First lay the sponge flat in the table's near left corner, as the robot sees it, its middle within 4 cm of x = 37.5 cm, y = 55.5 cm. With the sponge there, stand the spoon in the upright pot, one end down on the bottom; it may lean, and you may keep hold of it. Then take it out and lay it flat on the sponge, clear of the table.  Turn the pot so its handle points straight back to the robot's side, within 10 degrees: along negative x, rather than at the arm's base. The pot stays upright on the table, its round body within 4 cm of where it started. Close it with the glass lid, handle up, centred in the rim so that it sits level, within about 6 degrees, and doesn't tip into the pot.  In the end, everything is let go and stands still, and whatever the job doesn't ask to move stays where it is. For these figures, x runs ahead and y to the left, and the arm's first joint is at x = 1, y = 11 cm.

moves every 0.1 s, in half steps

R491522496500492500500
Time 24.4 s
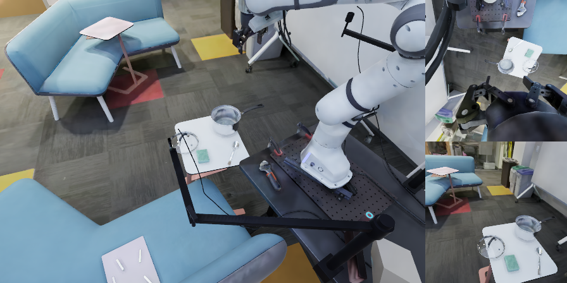C548 R538623485510598517416518449086e623555396

R480544490500486500500
R469568485499470502500
R463584480497456500500
R461590479496448502500
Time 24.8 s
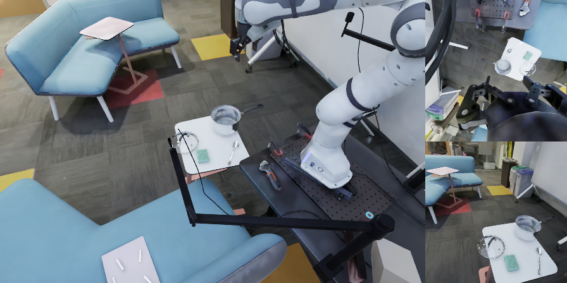C548 R534632483508598518424518438086e623554398

R459592478496444502500
R459590478495442504500
R459590478495442504500
R461590479495440504500
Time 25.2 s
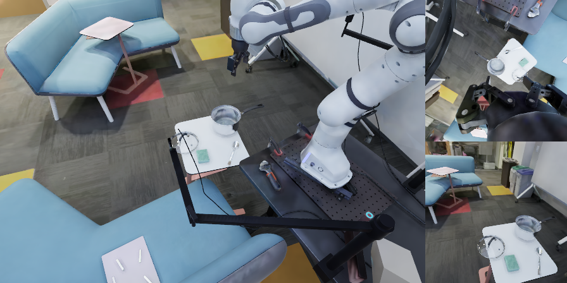C548 R528646480504598518444517419086e622554401

R461590479493440502500
R459590478493442502500
R458588479493442502500
R457588478493442502500
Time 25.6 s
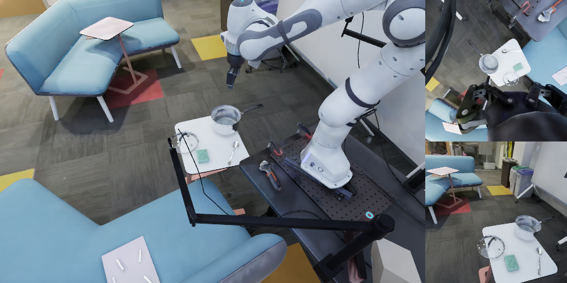C548 R523659477499599516469515406086e618553407

R457588478493442502500
R457590478493442502500
R457590478493442502500
R455590480493442502500
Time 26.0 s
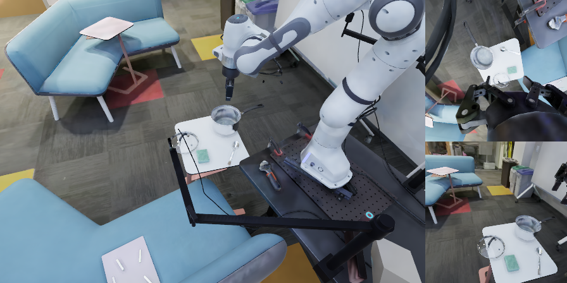C548 R517672474495599513497513401086e612552414

R455590480493442500500
R455590480493442500500
R454590481494442501500
R451590482496442499500
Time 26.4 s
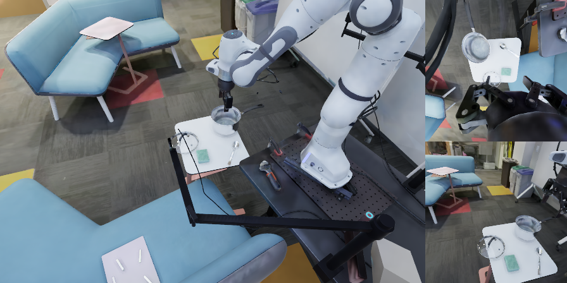C548 R512686470493599509526510404086e602553422

R450588483496442499500
R446588485497442498500
R444588489498440499500
R444590489498440499500
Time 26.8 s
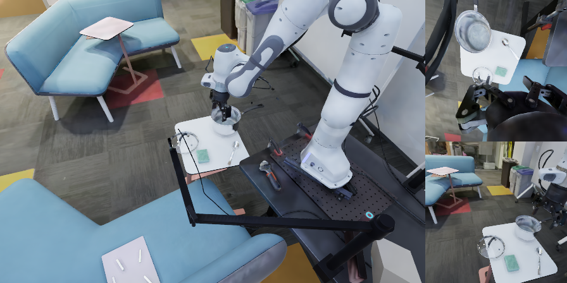C548 R507698466493600504551507414086e592557430

R442592488498440499500
R443592486498440499500
R443592486498440499500
R443592486498440499500
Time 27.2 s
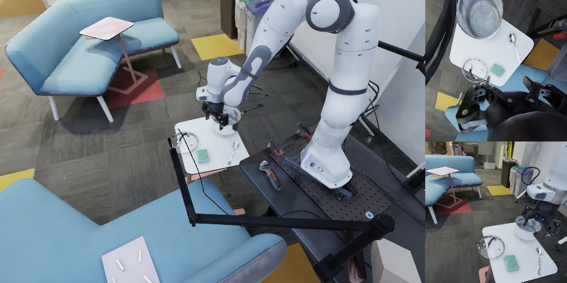C548 R501712463495600501574505433086e581564438

R441592486501440498500
R441594486501440498500
R442596488501440498500
R445598490500440500500
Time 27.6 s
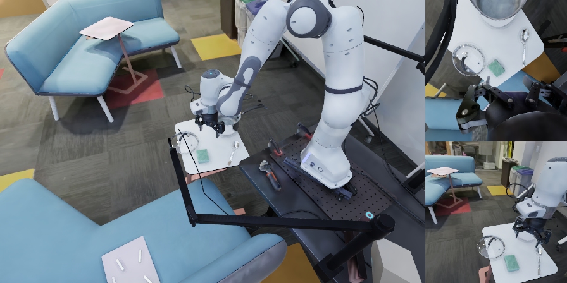C548 R495725460497600499590503456086e571573445

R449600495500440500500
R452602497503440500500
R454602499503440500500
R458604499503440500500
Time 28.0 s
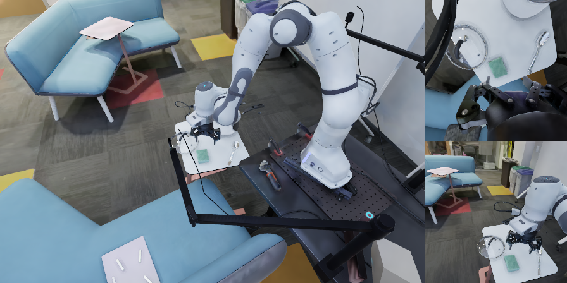C548 R492737458499600498598501480086e563582450

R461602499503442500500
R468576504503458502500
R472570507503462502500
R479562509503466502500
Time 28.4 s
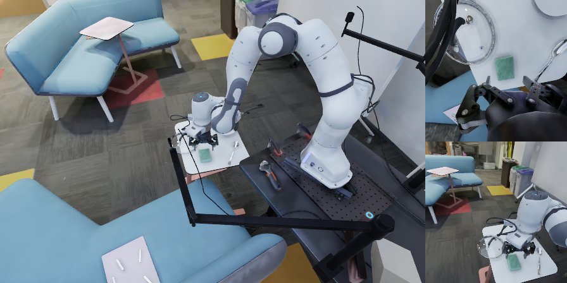C548 R489750456501600498600499505086e556594454

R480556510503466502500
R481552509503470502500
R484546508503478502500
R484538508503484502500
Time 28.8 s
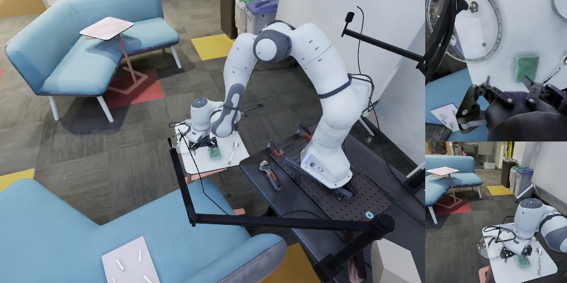C548 R488757456502600499599499516086e553599455

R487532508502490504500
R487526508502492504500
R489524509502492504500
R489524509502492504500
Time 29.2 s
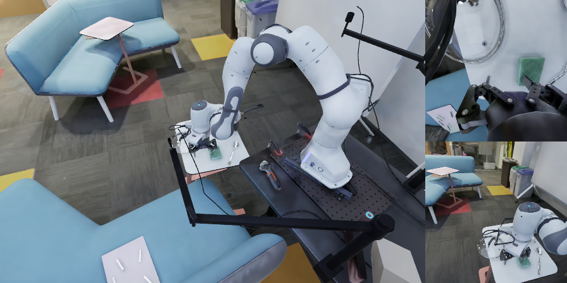C548 R488761456502600498598499518086e552603455

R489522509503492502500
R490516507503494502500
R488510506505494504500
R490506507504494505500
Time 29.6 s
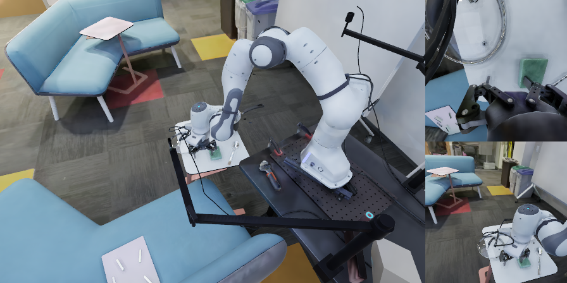C548 R488763457502600499598498519086e551605456

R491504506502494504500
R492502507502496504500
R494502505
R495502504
